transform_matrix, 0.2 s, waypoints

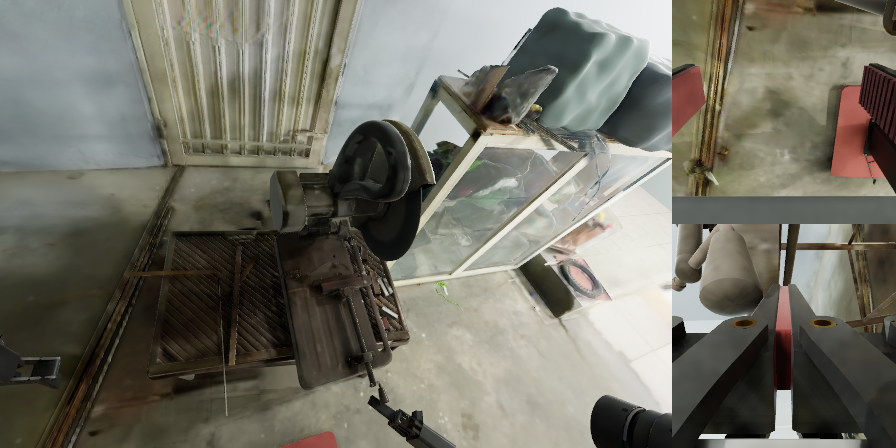R 203 -239 -7, 74 67 -7, -5 -5 -100, 0. L 374 469 178, 0 1 -100, 2 -100 -1, 86. Camera 185 111 864, 56 -35 -75, -26 -93 25
right matrix: 0.676 -0.053 0.735 0.203 -0.737 -0.047 0.674 -0.239 -0.001 -0.998 -0.070 -0.007; gripper: 0.000
left matrix: 1.000 0.019 -0.002 0.374 0.019 -1.000 0.012 0.469 -0.002 -0.012 -1.000 0.178; gripper: 0.086

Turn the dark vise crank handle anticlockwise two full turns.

right matrix: 0.679 -0.046 0.733 0.203 -0.734 -0.046 0.677 -0.253 0.003 -0.998 -0.066 -0.001
